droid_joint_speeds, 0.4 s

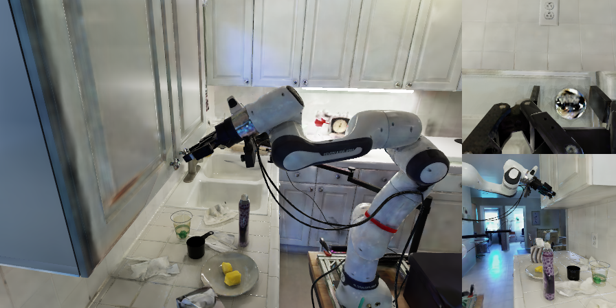R joints -20 -26 25 -115 -6 148 19, 609 85 514, 84 -13 -52, 14 99 -2, 53. Camera 473 861 820, 2 -93 -37, -100 -2 0

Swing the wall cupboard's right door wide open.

[0.01, -0.01, -0.01, -0.02, 0.02, 0.03, -0.02, 1.00]
